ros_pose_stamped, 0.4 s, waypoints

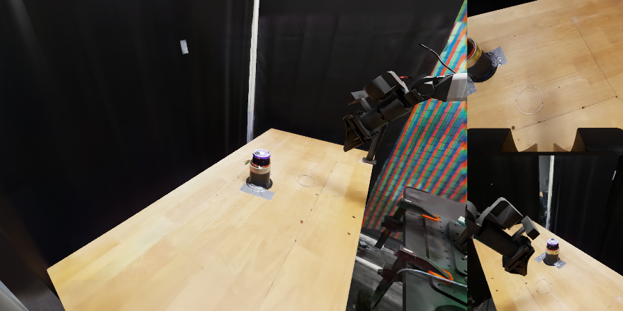R 348 -52 175, 64 -13 -76, -23 -97 -2, 19. Camera 274 648 467, 56 -67 -49, -76 -65 1
pose: {position: {x: 0.3478, y: -0.0518, z: 0.1752}, orientation: {x: 0.931, y: -0.112, z: 0.345, w: 0.031}}
gripper: {position: 0.0195}

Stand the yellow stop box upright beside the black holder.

pose: {position: {x: 0.2769, y: -0.0961, z: 0.1718}, orientation: {x: 0.921, y: -0.186, z: 0.336, w: 0.061}}
gripper: {position: 0.0203}
